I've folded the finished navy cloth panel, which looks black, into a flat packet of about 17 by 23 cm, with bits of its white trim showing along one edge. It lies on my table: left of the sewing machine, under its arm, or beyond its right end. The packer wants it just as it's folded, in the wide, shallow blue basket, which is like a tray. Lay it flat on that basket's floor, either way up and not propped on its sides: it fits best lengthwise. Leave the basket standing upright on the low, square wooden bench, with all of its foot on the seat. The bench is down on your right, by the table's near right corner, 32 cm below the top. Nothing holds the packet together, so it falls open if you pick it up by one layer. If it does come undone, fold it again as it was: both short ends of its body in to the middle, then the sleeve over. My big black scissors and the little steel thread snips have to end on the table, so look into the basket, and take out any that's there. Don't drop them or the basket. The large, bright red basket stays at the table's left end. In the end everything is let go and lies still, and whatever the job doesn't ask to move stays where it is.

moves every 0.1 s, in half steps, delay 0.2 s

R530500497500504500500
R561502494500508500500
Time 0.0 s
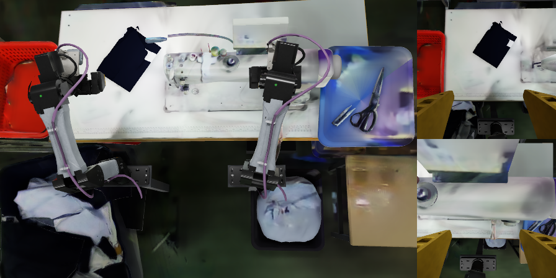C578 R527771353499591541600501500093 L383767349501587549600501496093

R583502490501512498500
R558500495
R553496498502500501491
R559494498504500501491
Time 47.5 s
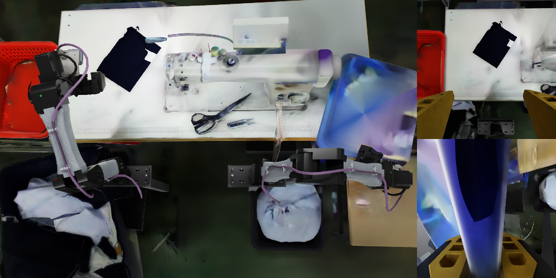C578 R610832303504578562471560426020 L383767349501587549600501496093

R562440503518506462490
R561442505518504464490
R557452512519502466490
R549462517517498472490
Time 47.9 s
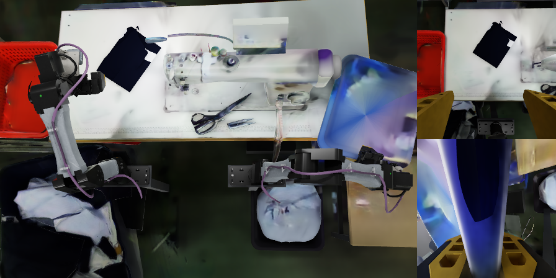C578 R611830301508578562470561427020 L383767349501587549600501496093

R543470518516498476490
R533476515512498481490
R528480511507498483490
R519486506504498489490
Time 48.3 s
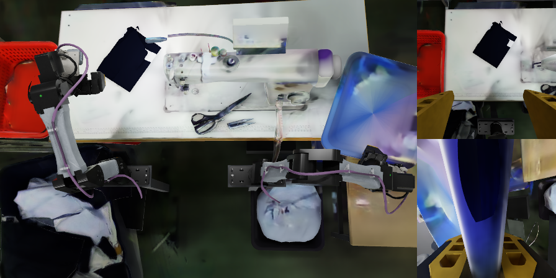C578 R615826303514573566475568431019 L383767349501587549600501496093

R512490502502498494490
R508494500
R504496499
hold
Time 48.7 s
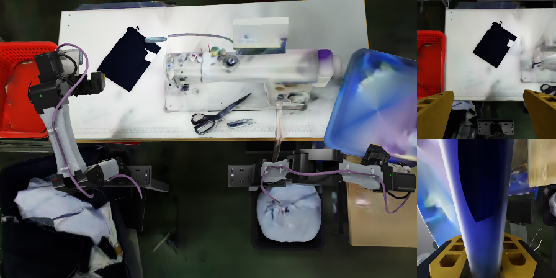C578 R618824303517571568478570432019 L383767349501587549600501496093

R496506499
R496506499
R504504474497516501490
R514502448497534501490
R521500425497548501490
R526500412496558501490
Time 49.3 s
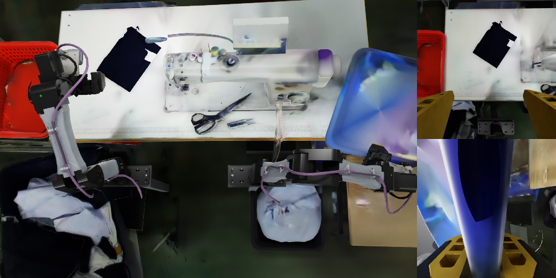C578 R619823302520570568477571433019 L383767349501587549600501496093

R529504408494560500490
R530508411494560500490
R529514413492562500490
R531518413492562500490
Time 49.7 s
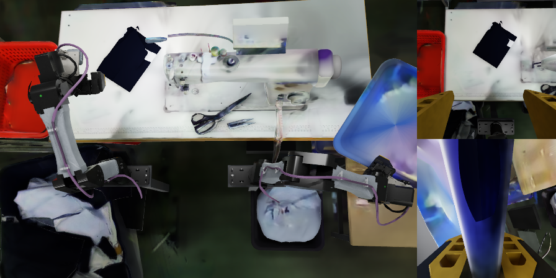C578 R623822289537570561459571443019 L383767349501587549600501496093

R533524416490564499490
R535530417489566496490
R534540418489566495490
R534546418488568492490
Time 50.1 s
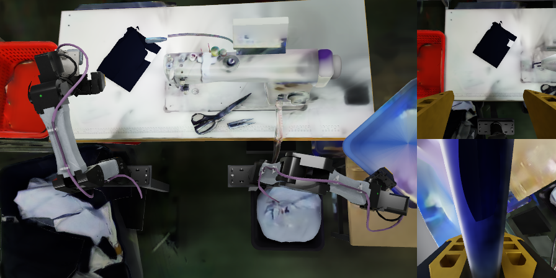C578 R626826279549572549443569456019 L383767349501587549600501496093

R535554421486570491490
R539562422485570489490
R538574424485572489490
R538586426484572491490
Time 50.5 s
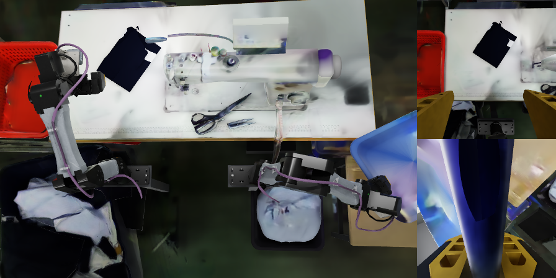C578 R626834271558574534431567473019 L383767349501587549600501496093

R534598433484568491490
R530596444482564490490
R528572452481552488490
R526564456481546486490
